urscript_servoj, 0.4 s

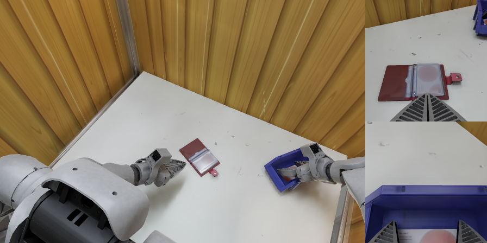R joints 12 -66 -83 -79 45 -29 40, 593 -312 28, 31 38 -87, 78 -62 0, 80. L joints 87 31 15 -160 -34 62 26, 353 56 105, 69 -32 -65, -42 -91 0, 0. Camera -6 -150 974, 50 29 -81, 50 -87 0
servoj([0.2157, -1.1501, -1.4554, -1.3869, 0.7884, -0.5014, 0.7009]) # right
rq_move(85) # right
servoj([1.5109, 0.5471, 0.2531, -2.7851, -0.5897, 1.0842, 0.4469]) # left
rq_move(255) # left

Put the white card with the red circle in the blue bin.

servoj([0.2099, -1.1513, -1.4484, -1.3932, 0.7938, -0.5123, 0.6926]) # right
rq_move(50) # right
